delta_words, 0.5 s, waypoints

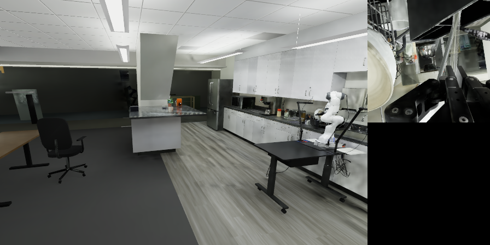R 2293 559 3176, -28 34 90, -96 -17 -23, 8. Camera 789, 0 21 98, 100 0 0

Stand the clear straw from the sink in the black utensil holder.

R down 11 near 3 tipaway 2 close 8
